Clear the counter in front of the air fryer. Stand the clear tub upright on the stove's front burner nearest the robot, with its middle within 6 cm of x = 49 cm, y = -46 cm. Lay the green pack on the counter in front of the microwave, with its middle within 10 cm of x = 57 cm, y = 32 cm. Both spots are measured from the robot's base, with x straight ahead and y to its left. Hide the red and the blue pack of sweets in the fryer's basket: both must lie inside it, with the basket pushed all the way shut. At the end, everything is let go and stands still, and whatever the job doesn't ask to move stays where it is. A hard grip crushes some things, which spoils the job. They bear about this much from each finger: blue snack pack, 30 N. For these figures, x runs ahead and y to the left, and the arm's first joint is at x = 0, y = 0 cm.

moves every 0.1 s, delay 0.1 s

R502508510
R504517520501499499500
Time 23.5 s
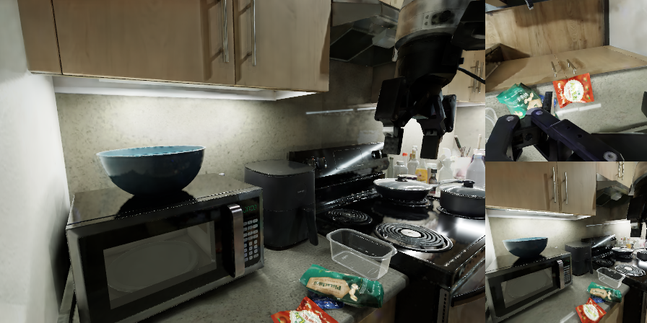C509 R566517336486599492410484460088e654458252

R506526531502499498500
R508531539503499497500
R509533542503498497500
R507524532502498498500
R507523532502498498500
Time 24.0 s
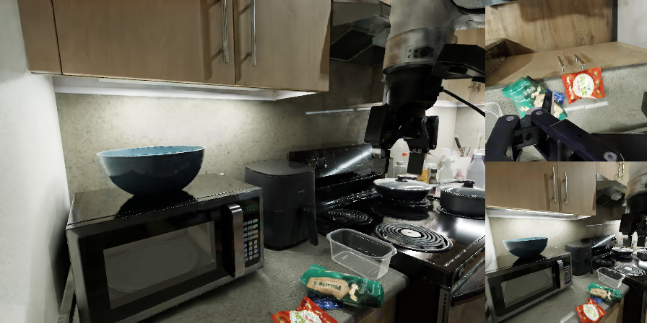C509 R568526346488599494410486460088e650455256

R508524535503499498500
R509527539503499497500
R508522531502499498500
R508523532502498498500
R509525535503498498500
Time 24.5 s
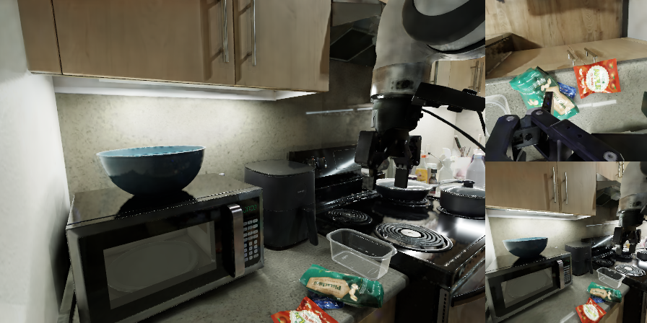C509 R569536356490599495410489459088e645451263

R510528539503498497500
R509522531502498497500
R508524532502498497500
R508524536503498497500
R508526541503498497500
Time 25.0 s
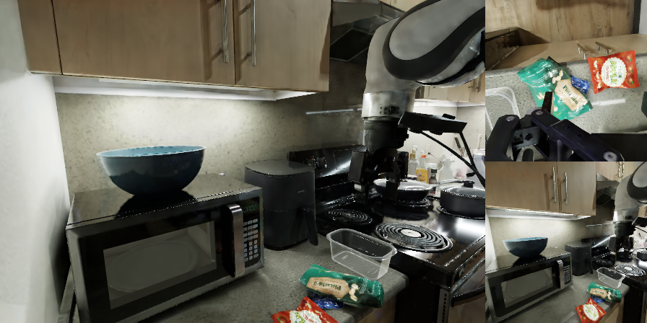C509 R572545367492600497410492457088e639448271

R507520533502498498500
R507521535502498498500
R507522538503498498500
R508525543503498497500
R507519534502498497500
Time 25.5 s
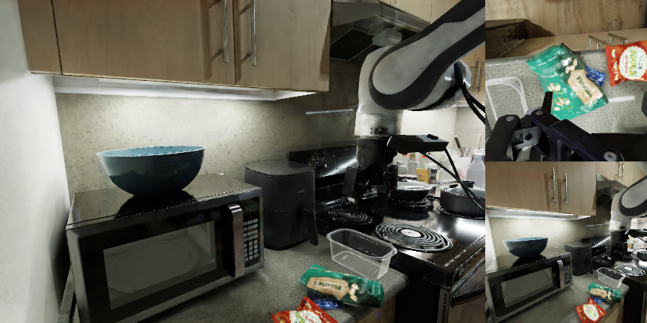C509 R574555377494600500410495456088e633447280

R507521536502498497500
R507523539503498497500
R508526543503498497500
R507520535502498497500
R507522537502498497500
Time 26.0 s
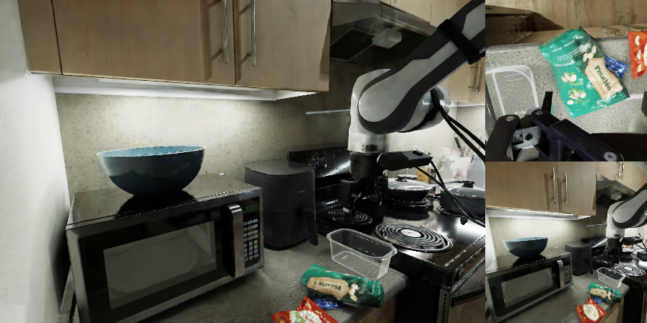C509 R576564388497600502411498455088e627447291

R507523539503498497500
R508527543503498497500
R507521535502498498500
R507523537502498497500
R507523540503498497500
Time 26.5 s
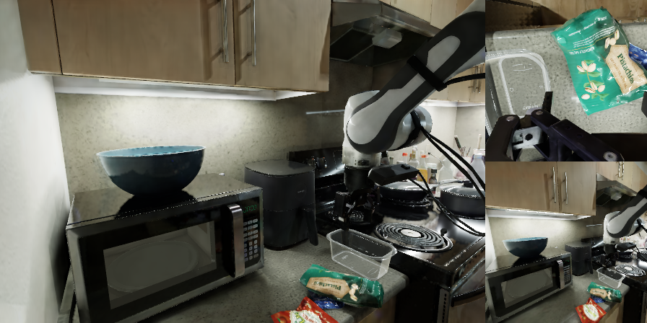C509 R578573399499600504411501454088e621449303

R507525542503498497500
R507521536503498498500
R506519533502498498500
R506516530502498498500
R505513528502498498500
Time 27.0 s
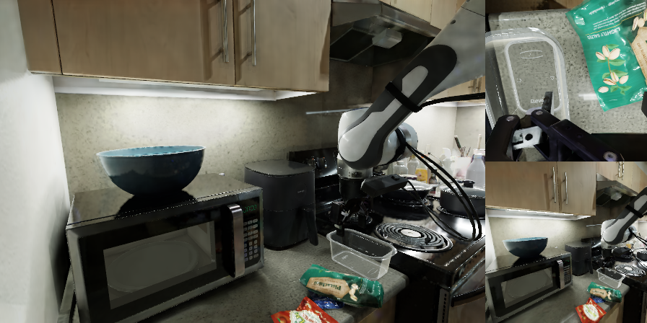C509 R580582409501600506412504454088e616452313

R505511525502498498500
R505509522502498498500
R505507520502498498500
R505506518502498498500
R505505517502498499500
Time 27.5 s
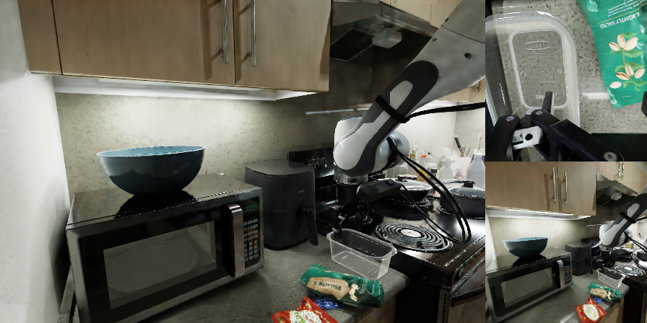C509 R580586414503600506412506453088e614455319

R505504517502498499500
R505504517
R505503514
R504501512
R503500510
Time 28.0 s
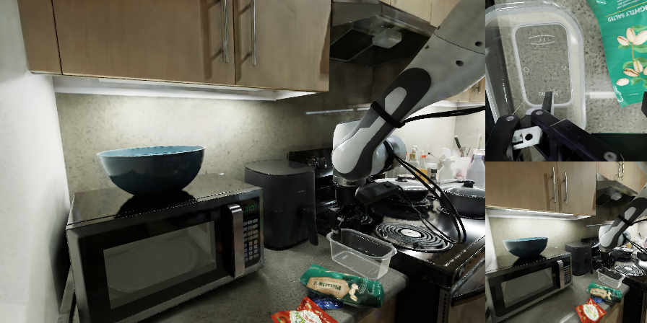C509 R581589417503600507412506452088e613456322

R503498509
R503498508
R504498508
R504499506
R503499504
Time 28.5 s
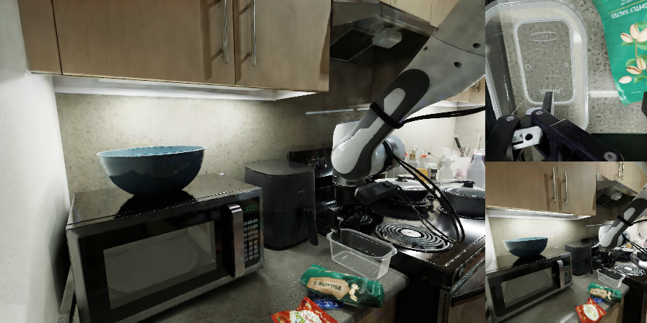C509 R581588419503600508413507452088e613457322

R501500502
hold
hold
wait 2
R501511500500497495483
R503521501500494491483
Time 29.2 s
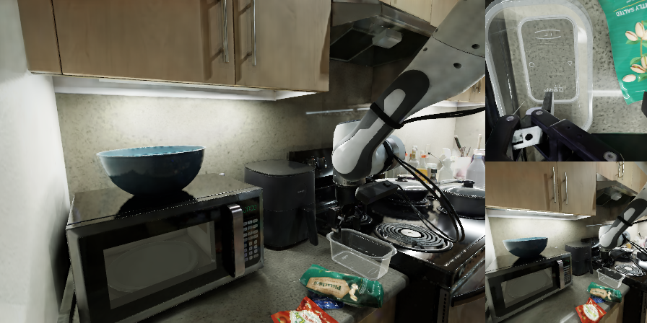C509 R582588420504600508413508451087e612457323

R502521500500495492485
R500524501500498494488
R500522502501499496492
R501520503501500497494
R501514503
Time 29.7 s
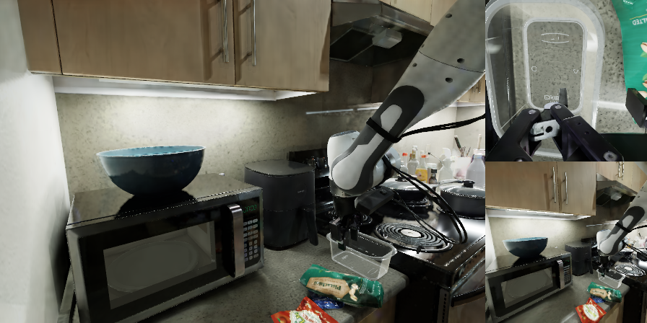C509 R584596420512599509418514444063e610460327

R500511502501502498495
R499509502501502499495
R499509502501502499495
R499509501
R500510501
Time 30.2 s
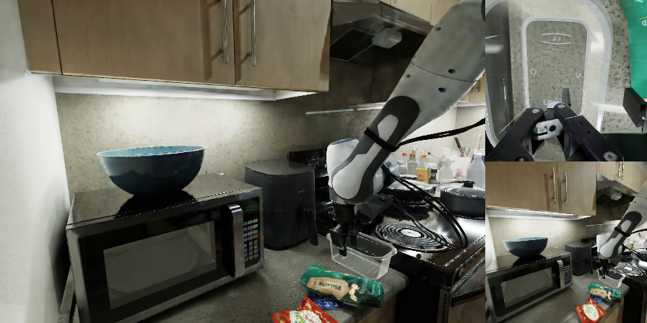C509 R584601420513599509419516443058e608462330

R500510501
R500507501
R499504501501503499500
R499501501501503500500
hold
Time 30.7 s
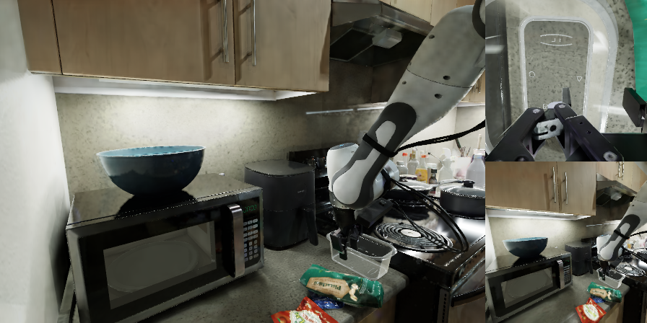C509 R585604421513599509419516444057e607464331

hold
hold
hold
R498500499
hold
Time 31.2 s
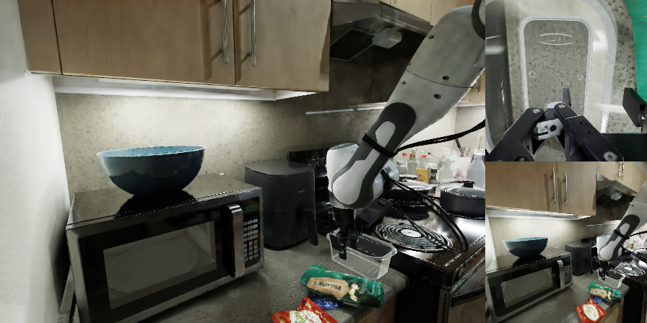C509 R585604421513599509418516445057e607464331

hold
hold
hold
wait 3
R500500499500500500460
R500500499500500500460
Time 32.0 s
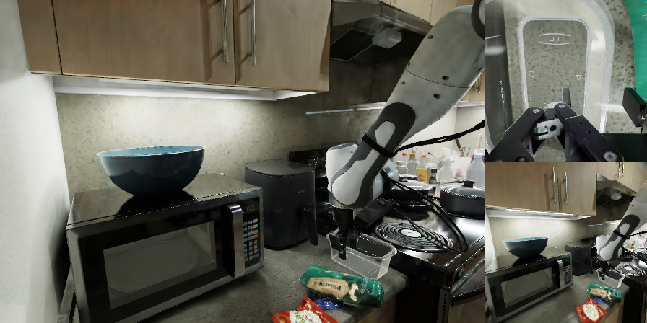C509 R584604421513599509418516446057e607464331

R500500499500500500460
R500500499500500500460
R500500499500500500467
R500500499500500500477
R500500499500500500487
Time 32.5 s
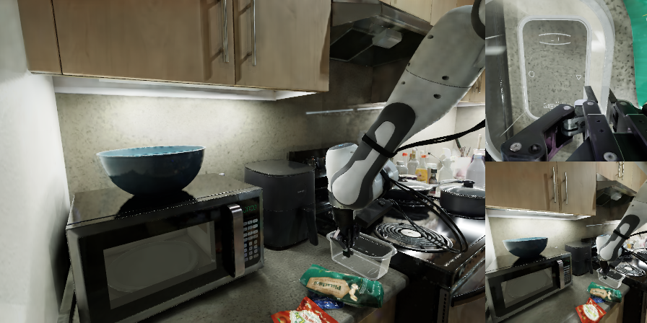C509 R584604421513599510418516446010e607464331

R501500499500500500493
R501500499500500500493
R501500499500500500493
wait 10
R500489499
R500479499
R500461499
R500445499
R501433498
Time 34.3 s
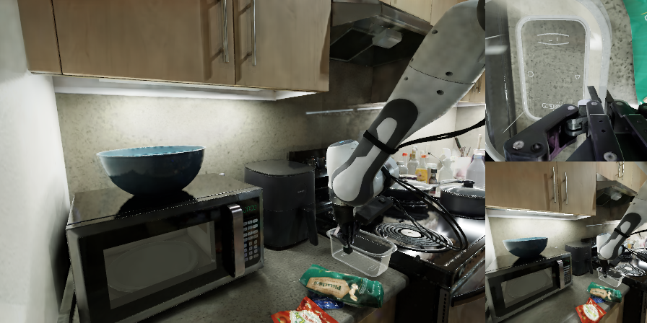C509 R584602421513599510417516446007e608463330

R501428497
R500446496
R500466497498498499493
R499485497498498499493
R499495498497498499493
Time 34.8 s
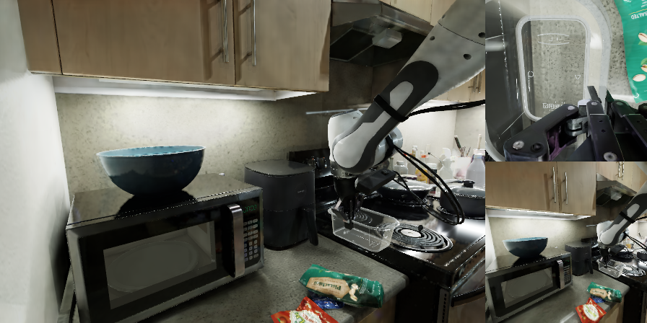C509 R585581421513599511417517448007e613455320

R499498498497498499493
R499497499498498499493
R498497501
R497496502
R498496502
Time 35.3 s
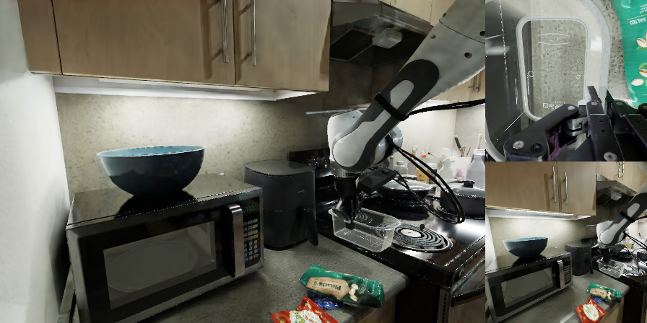C509 R585581420514599510418517446007e613455319

R498497502
R498499501
hold
hold
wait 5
R513501505
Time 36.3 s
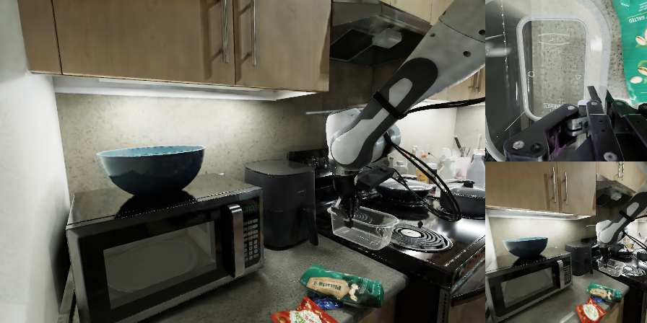C509 R584580421514599510418517446007e613455319

R525501510
R538501516
R547501520
R549500522
R547500523
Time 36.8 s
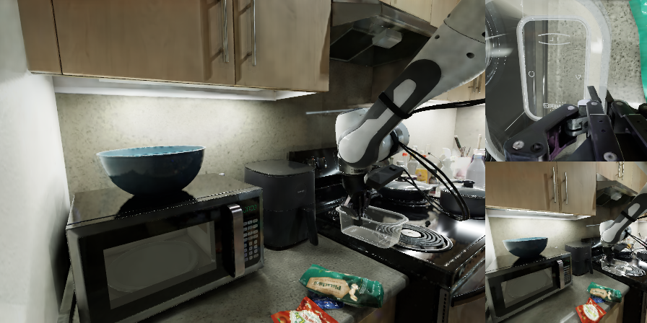C509 R594580424514599508418516446007e615455320

R545500524
R544501525
R544502526
R545502526
R545502527
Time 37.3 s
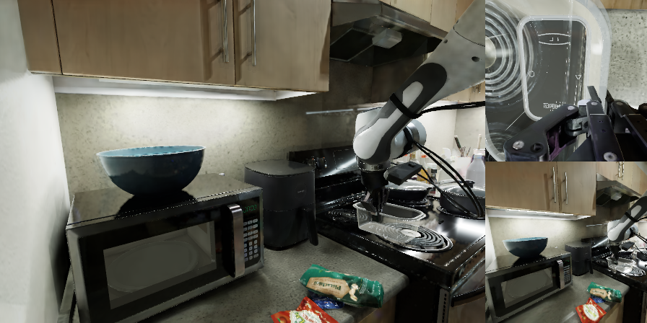C509 R612580430514599507417516446007e619456323

R546502527
R546501527
R546501527
R532501522
R529504520
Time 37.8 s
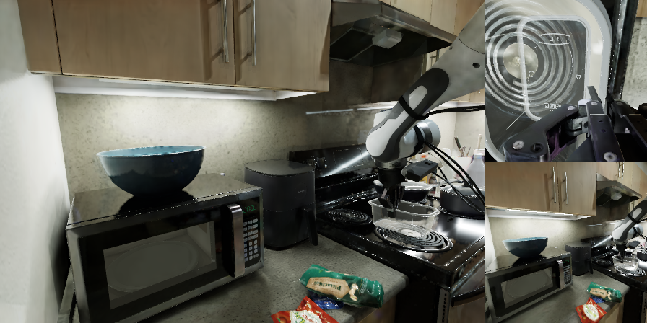C509 R629579437513599507417515446007e622458327

R526507519
R526508518
R521506516
R517509514
R513510513
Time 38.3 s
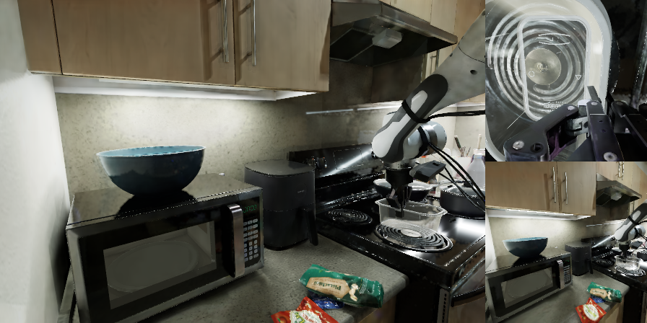C509 R637581440513599507417515446007e623460331

R512511512
R510509510
R509508509
R508508509
R507509509
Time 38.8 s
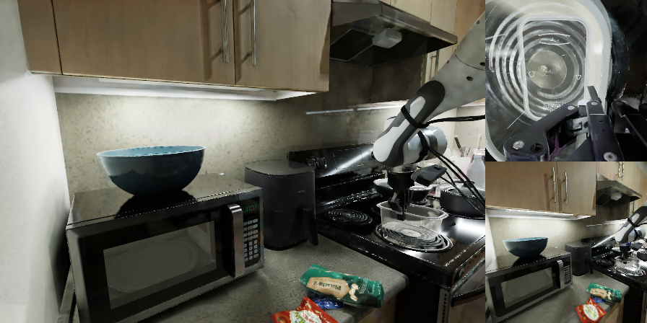C509 R639585441513599507417515446007e624462334

R507510508
R507510508
R506507508
R506504508
R506503506
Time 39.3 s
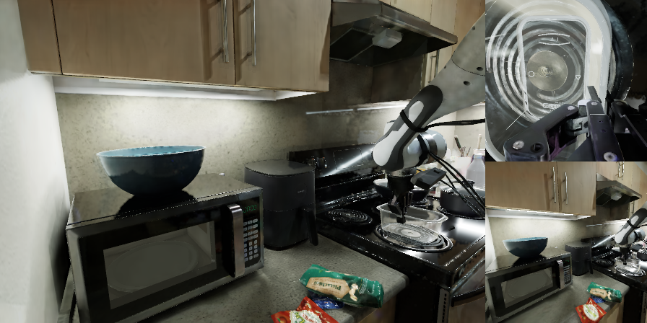C509 R639587442513599507417515446007e623463335

R506503506
R505503505
R504502503
R502501501
hold
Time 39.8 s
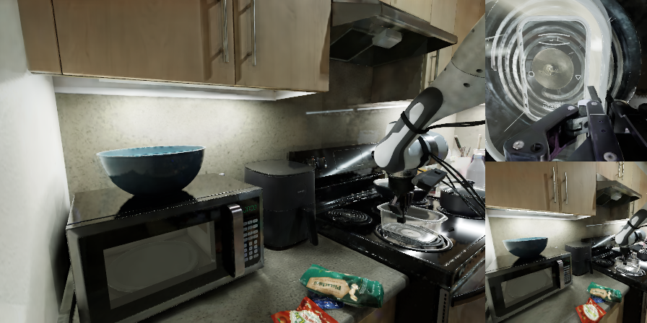C509 R640588444513599510418517446007e624464336

hold
hold
R500500499499500500540
R500500499499500500540
R500500499499500500539
R499499500500500500529
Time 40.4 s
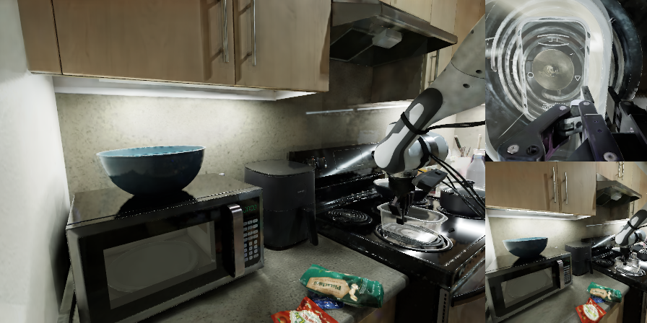C509 R641588443513599509418516446019e624464336

R499497500500500500520
R499497500500500500510
R497482498
R495468496
R485452484500498501500
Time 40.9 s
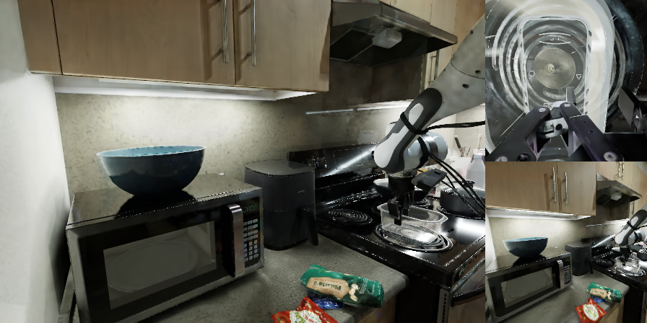C509 R641587444513599510418517446049e624463335

R475441473500497502500
R469455461500494503509
R466475452500492503509
R466494446500491504507
R475503454500492503500
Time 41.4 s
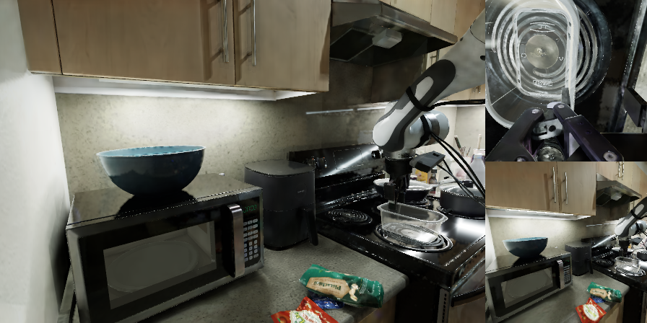C509 R632573438510599511420514442058e624456325

R475507457502492503506
R473507458503492504506
R469508456503491504506
R473505462503493504500
R472504461503493504506
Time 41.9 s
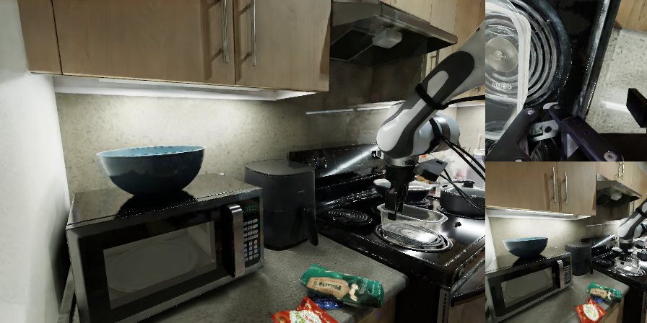C509 R622576426505599512426511434064e625452316

R471504460503492505506
R468505457503491505505
R474504463503493504500
R473504462503493504506
R472504460503493505506
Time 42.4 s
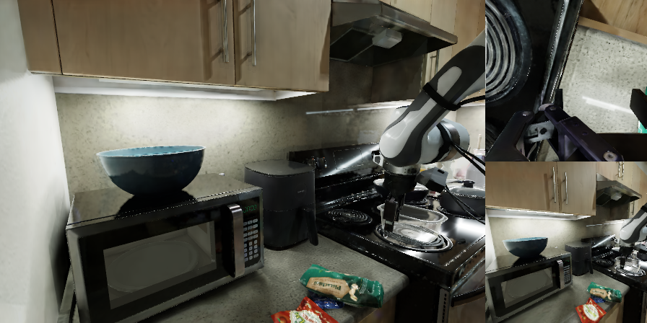C509 R612580414499599513432509427071e625450309

R469505457503492505505
R475503463503493504500
R474504462503493504506
R473504461504492505506
R471505459504492505505
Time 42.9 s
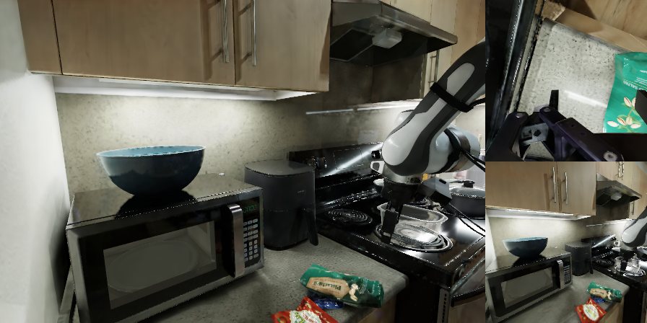C509 R602583403493599514438507422080e625448304

R476504464503493504500
R479502467503494503506
R482501471503494503506
R483501474503495503505
R485500476503495503500
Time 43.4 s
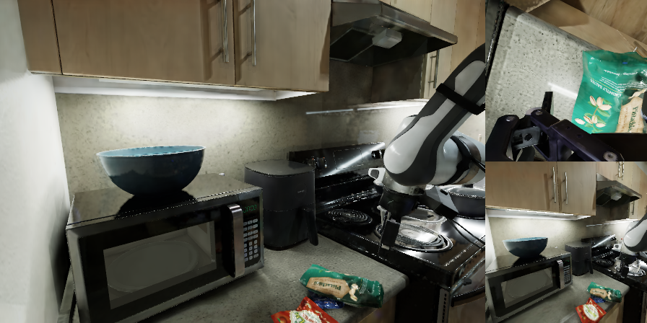C509 R594586393488598514444505417089e625448299

R488500479503496502500
R490499482503497502500
R492499484503497502500
R492498485503498502500
R493498485502498501500
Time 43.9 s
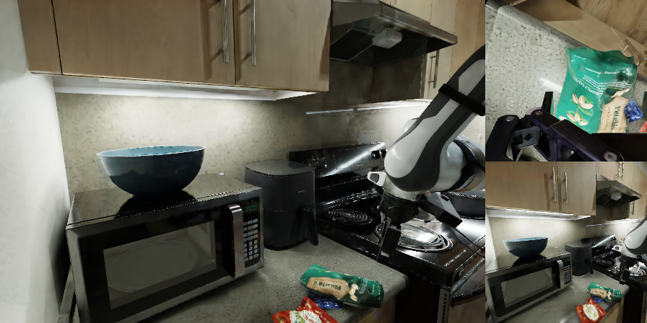C509 R590587389485598515447505415089e625447298

R493498485502498501500
R494498487502498501500
R495498490502499501500
R497497492
R498497493
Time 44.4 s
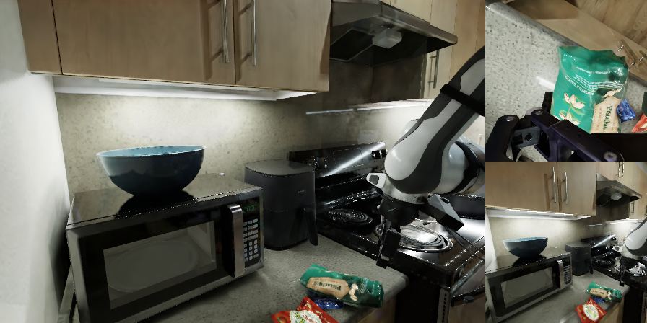C509 R588588386484598514449504414089e625447297

R498497493
R498497493
R498497493
R499497495
R500498497
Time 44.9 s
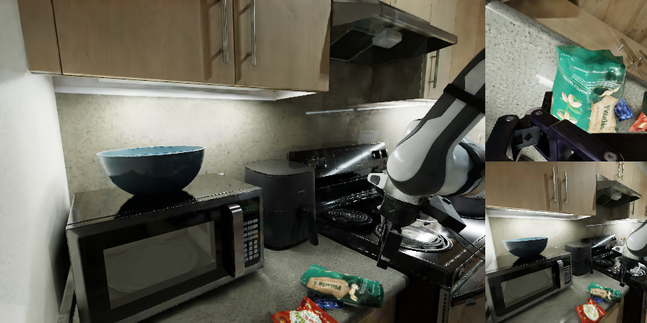C509 R588587385484597516449505414089e626447296

hold
hold
hold
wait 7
R496512500498500494500
R493522499495500488500
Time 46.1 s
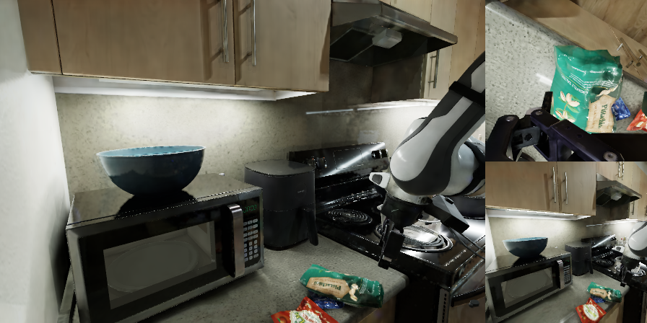C509 R588586384483597516449506414089e627447294

R490533499493500481500
R490540500491501477500
R494541503491501479500
R498539507492501482500
R503534509495501488500
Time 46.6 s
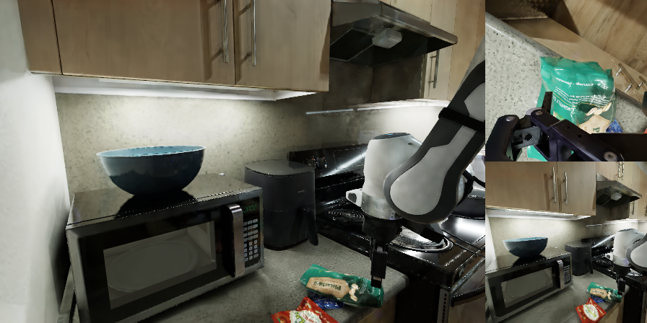C509 R583597381504600509451509413089e619449305

R505530510497501492500
R507526508498501495500
R508521508499501496500
R508517508
R508511509
